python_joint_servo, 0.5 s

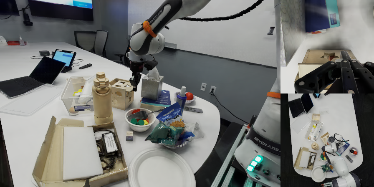R joints 0 22 4 -116 0 140 -22, 604 54 130, 1 3 -100, -44 90 2, 0. Camera 61 568 471, 62 -65 -44, -70 -72 6
arm.servo_j([0.006, 0.390, 0.078, -2.025, 0.001, 2.451, -0.391])
arm.gripper.move(0.000)

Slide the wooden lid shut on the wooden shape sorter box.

arm.servo_j([0.046, 0.447, 0.063, -1.926, -0.035, 2.389, -0.325])
